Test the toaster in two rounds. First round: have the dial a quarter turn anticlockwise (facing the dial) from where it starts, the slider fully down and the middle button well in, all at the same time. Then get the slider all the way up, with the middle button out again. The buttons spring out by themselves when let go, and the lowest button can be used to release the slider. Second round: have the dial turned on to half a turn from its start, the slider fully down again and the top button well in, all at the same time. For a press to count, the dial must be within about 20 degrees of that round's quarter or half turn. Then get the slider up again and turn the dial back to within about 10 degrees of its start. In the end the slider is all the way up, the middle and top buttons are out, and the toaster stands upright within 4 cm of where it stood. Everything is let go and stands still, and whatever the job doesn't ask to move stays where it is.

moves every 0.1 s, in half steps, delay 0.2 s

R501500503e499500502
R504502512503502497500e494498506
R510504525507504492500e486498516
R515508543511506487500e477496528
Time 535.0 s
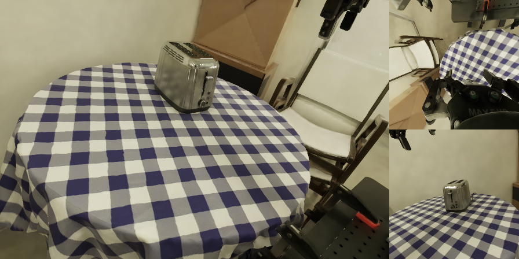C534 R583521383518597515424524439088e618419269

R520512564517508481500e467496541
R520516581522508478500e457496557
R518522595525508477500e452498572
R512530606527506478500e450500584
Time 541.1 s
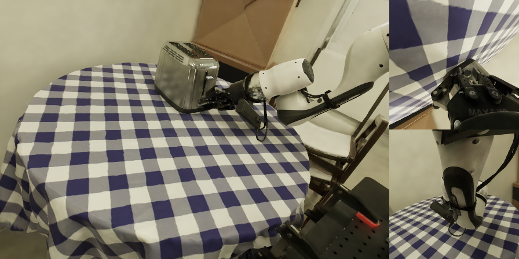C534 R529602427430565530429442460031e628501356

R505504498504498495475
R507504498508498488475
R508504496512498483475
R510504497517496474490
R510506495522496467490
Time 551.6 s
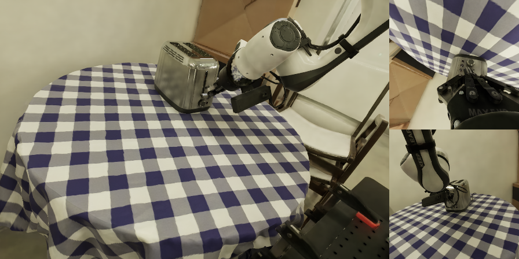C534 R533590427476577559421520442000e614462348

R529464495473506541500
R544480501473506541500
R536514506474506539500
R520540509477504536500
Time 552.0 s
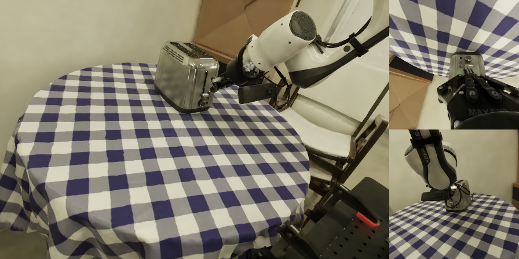C534 R535585426466578552417501444000e621463348

R499552508482502534500
R484540509488500528500
R475532512489500526500
R473522516490500522500
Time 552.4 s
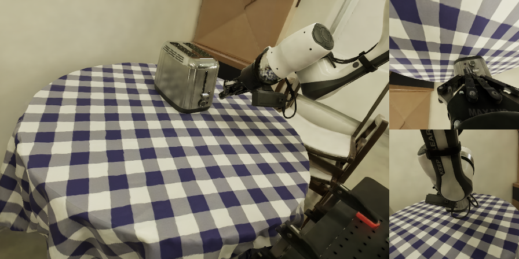C534 R542591426456578544417482448000e631471349

R474514519493500521500
R478512520494500517500
R481510517494500517500
R486504516495500513500
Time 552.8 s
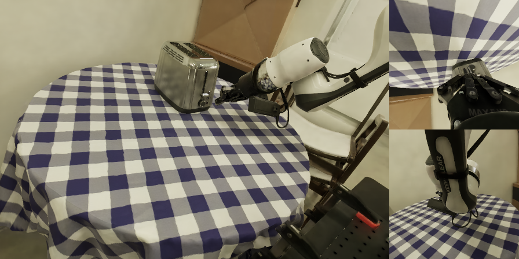C534 R540596426449576540418472450000e634480352

R485502518496500511500
R485500520496500511500
R482500521495500513500
R485500518494500511500
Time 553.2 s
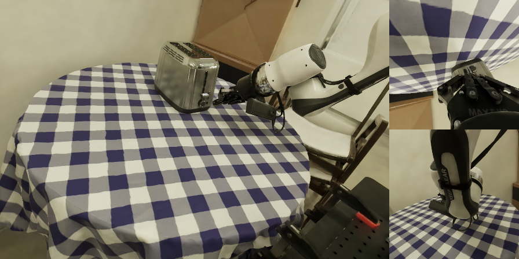C534 R539598427445574538420466451000e634486353

R486498516495500507500
R489496513
R489492513
R490490511
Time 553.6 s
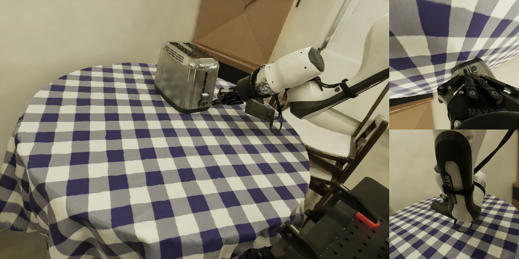C534 R538599428443573537421462452000e633488353

R492490510
R495492507
R498494506
R499496502
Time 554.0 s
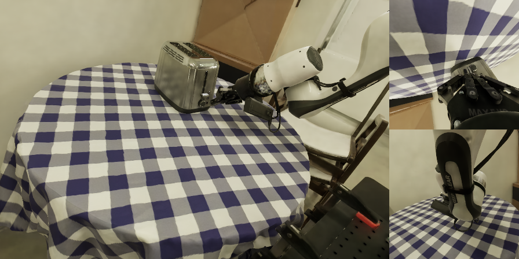C534 R537599429442573537421461452000e632489354

hold
hold
R503498497
R503498497
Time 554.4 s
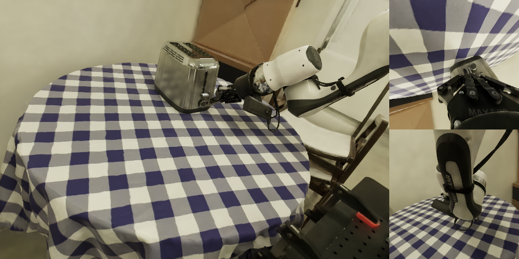C534 R537598430441572537422461452000e631489354

R503498497
R503498499
R503498499
R503498497
hold
R501500496
R501500496
R501500496
R499500496
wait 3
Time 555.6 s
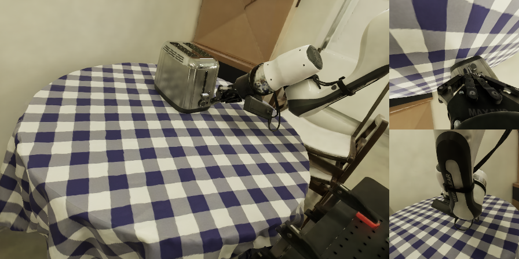C534 R537598430442573537421461452000e631488354

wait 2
R496500505
R492500510
R492500510
R489502513
R487502519
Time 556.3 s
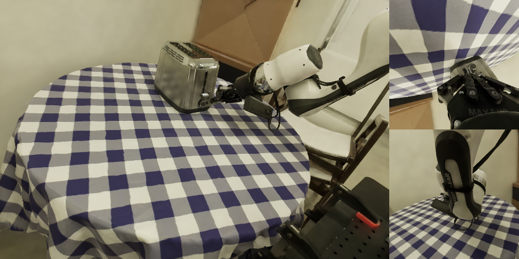C534 R537598429442573536421461452000e630488354

R486502521
R487502519
R490500516
R492502512
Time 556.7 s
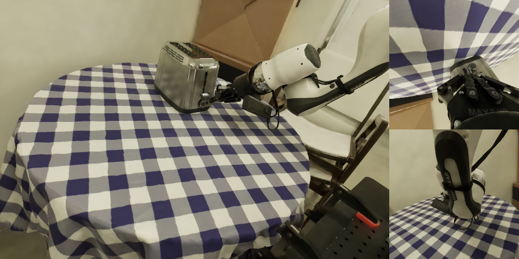C534 R536598430442573536421461452000e629488355

R494502511
R494502511
R495502509
R494502506
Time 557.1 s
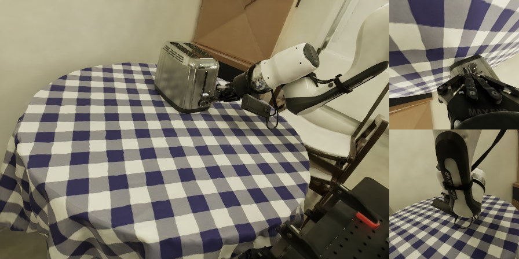C534 R535598431442573537421462452000e628488355

R494504504
R497504501
R497504501
R497504501
